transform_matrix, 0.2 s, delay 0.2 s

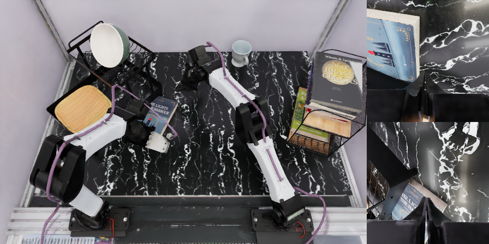R 520 49 64, 39 53 -75, -9 -79 -61, 0. L 285 194 61, 18 -17 -97, -92 32 -22, 0. Camera -172 10 975, 50 1 -86, 1 -100 -1
right matrix: 0.917 -0.094 0.388 0.520 -0.306 -0.789 0.532 0.049 0.256 -0.607 -0.752 0.064; gripper: 0.000
left matrix: -0.351 -0.920 0.177 0.285 -0.931 0.323 -0.168 0.194 0.097 -0.224 -0.970 0.061; gripper: 0.000

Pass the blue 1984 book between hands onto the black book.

right matrix: 0.943 -0.058 0.327 0.516 -0.270 -0.706 0.654 0.075 0.193 -0.706 -0.682 0.063
